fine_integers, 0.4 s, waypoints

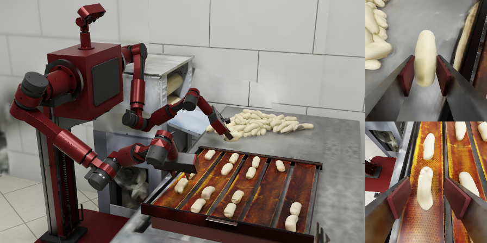R 527 -253 119, -4 63 -78, 100 7 1, 49. L 576 299 76, 53 35 -77, 42 -90 -11, 29. Camera 1028 -1617 860, -32 88 -34, 94 34 0
52720,-25264,11893,-17495,-18920,-6375,4902,57588,29927,7609,-26891,-5427,-9109,2901

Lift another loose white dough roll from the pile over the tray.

52592,-25241,11641,-17454,-18870,-6282,4792,61344,17964,9003,-29544,1155,-10315,2722
